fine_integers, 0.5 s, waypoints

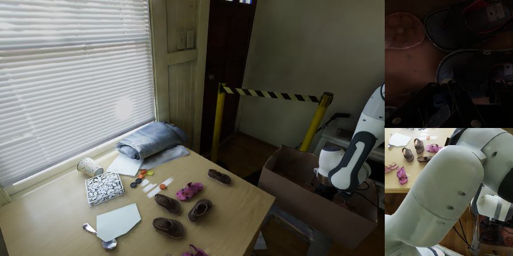R 332 -204 -71, -27 -4 -96, -10 99 -1, 31. Camera 176 702 754, 73 -45 -52, -51 -86 3
33219,-20416,-7112,1431,-28597,317,3127

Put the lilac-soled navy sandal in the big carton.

33556,-20898,-8447,1308,-28852,392,4460
